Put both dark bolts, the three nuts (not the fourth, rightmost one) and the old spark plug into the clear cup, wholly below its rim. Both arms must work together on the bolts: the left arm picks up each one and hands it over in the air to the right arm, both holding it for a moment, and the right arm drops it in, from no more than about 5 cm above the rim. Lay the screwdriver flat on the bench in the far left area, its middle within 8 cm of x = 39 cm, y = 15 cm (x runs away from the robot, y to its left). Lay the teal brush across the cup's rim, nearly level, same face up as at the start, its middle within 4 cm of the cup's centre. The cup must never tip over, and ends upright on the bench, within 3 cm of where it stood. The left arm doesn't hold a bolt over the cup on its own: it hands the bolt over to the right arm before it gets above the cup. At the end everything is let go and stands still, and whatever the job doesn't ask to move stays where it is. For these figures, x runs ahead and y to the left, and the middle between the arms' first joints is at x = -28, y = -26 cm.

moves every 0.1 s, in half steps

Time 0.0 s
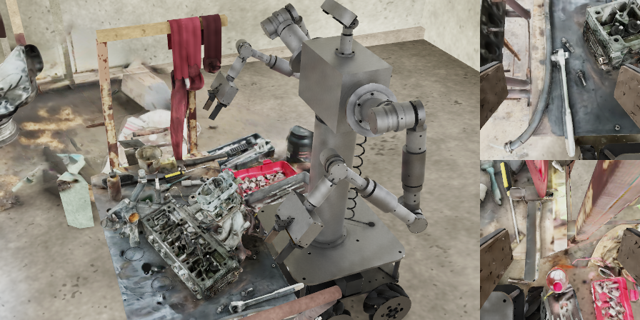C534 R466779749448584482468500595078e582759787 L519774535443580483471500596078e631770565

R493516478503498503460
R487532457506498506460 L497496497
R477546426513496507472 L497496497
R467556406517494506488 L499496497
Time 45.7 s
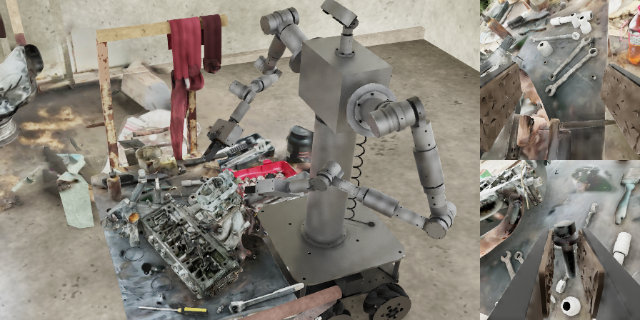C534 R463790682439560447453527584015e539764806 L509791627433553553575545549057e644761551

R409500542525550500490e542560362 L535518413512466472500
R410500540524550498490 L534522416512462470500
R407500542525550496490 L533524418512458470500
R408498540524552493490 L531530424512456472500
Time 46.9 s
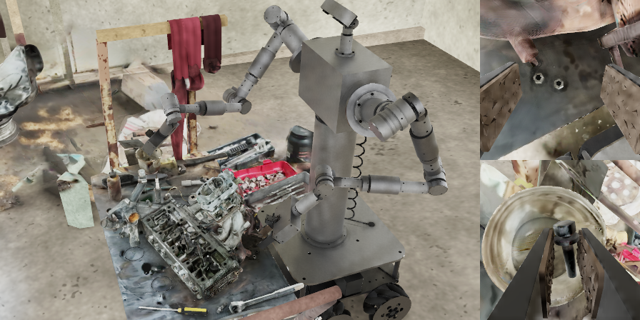C534 R407798713462576553557474578015e501762735 L514814590437577508512499599057e654757593

R471542534505520493490 L489526500502494501500e494512462
R483538524501510496490 L496514499e500512441
R490530516 L501504496
R495514507
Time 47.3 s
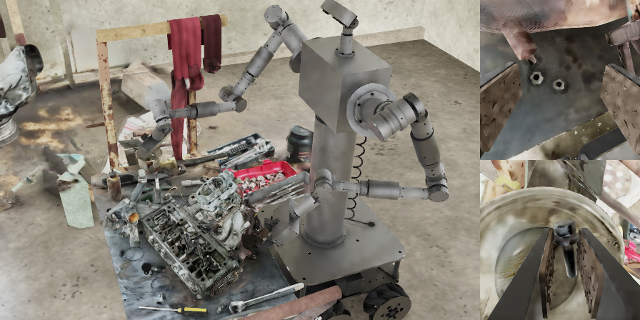C534 R404805717468576556561471574015e497759734 L513817590436577507510498600057e653759588

Le500502489
Le500502489
hold
hold
hold
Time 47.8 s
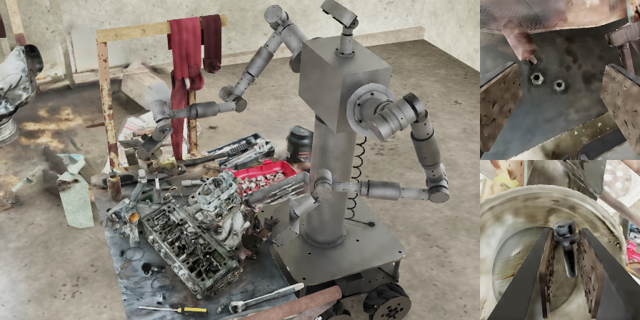C534 R404806717468576556561471574015e497759734 L513816590436577507510498600057e653759587

R500500500500500500514 L498506499500494500466
R501498498500500500513 L496512499500490500466
R507474487500500500505 L494520500500490500485e493506495
R514450477 L490528499500490500500e490510481
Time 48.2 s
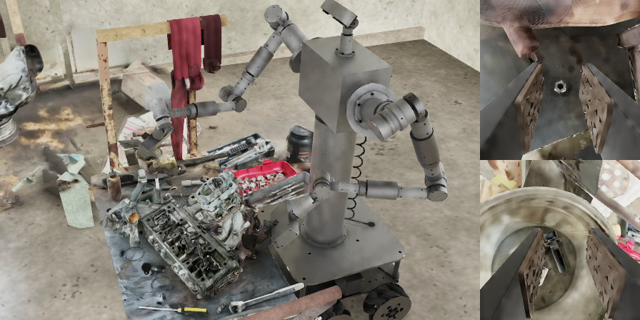C534 R405802717469576557562471573029e498759734 L512820589436577503502498600025e653759588

R546442453494490500500 L492522499
R576446434490480499500 L496512501
R595476429488476498500 L497506501e494508470
R603502430487476495500 Le496508463
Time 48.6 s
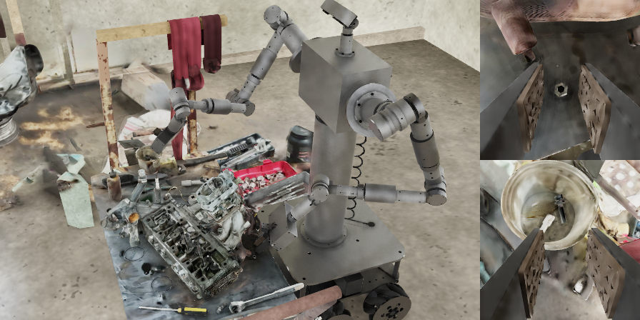C534 R421793703462580546550477583029e507763733 L510822590435576502501498600024e651760585

R607512430487476495500
R607518430489474496500
R607522430489474494500
R607524430487474493500 Le497504478
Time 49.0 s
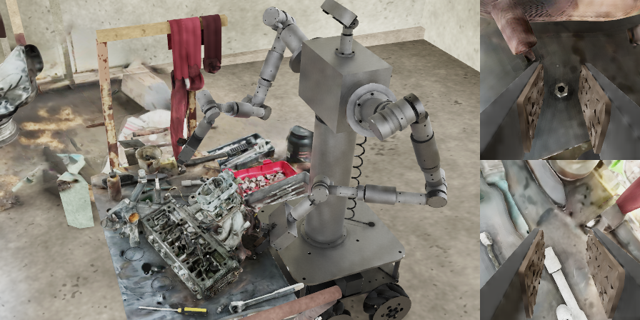C534 R444797687457585530532483593029e524769734 L510822590435576502501498600024e651760583

R607524430487474493500 Le496504475
R607522431490474492500
R607522430490474492500e538510518
R607522431490474492500e526510522
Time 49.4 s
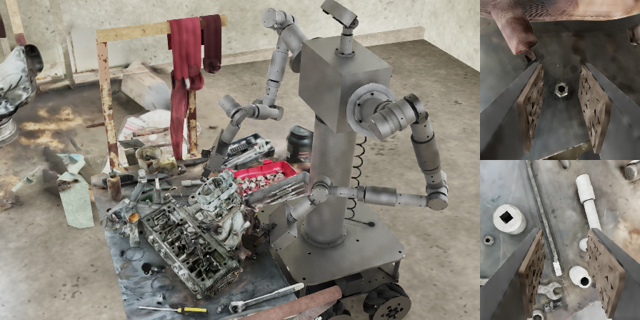C534 R467802672458589514512490599029e536771736 L510822590435576502501499600024e651761580

R605522431491472490500
R601524429491472490500
R596526426493474491500 Le496504482
R588528425493476489500e496500492 Le496504482
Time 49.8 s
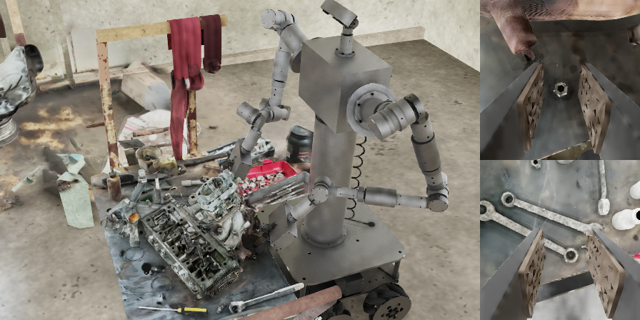C534 R489807656463593500492497600029e543771737 L510822590436576502501498600024e651761579

R565534436495482490500e477500494
R542538447498486495500
R522538467499492497500
R507536486499496497500e475502506
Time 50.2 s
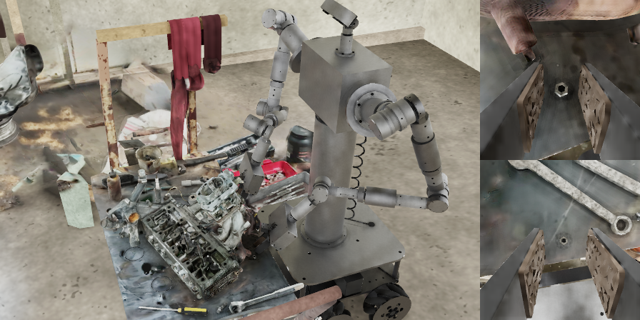C534 R497815646467594495483500599029e541771736 L510822590436576502501498600024e651761578

R499520496e474502508
R498504499
hold
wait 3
R496514499 L498506499500504500500
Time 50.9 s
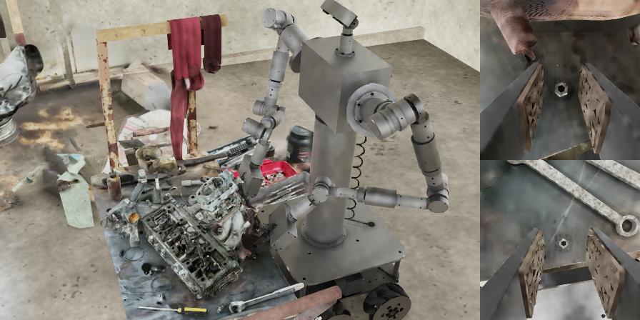C534 R496818646467594495483499599029e538772737 L510822590436576502502499600024e651761578

R494528498 L496514501
R494530500 L496514501500504500500
R494528500e473502510 L496512501
R497522501e468502508 L496510499
